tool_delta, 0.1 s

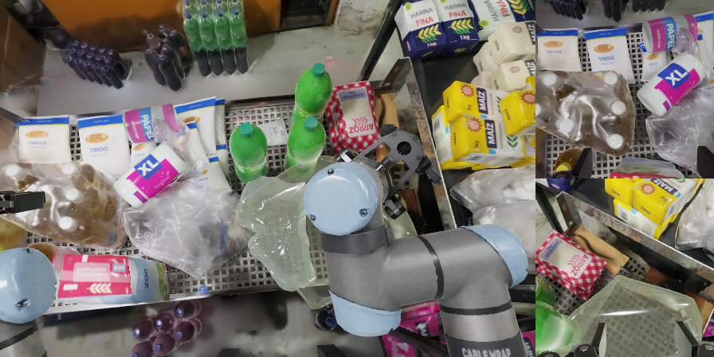R 206 618 189, 42 84 33, 63 -2 -77, 61. L -440 588 144, -1 94 34, 100 0 4, 87. Camera 1082, 0 96 29, 100 0 0

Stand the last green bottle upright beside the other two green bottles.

done
